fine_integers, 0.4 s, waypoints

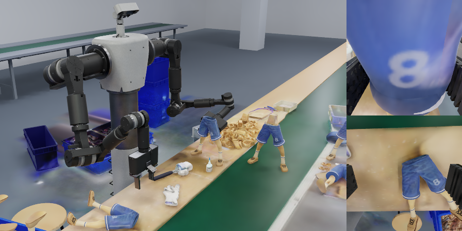R 478 -433 218, 0 0 -100, -3 -100 0, 80. L 351 299 162, -13 -95 -29, -95 3 32, 58. Camera 1326 -1485 1000, -52 78 -34, 83 56 0
47824,-43262,21806,31405,-475,-43,8000,35081,29900,16166,15053,-12251,7488,5789

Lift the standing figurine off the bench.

47802,-43260,21794,31407,-464,-17,8000,35070,29892,16094,15007,-12292,7529,2334
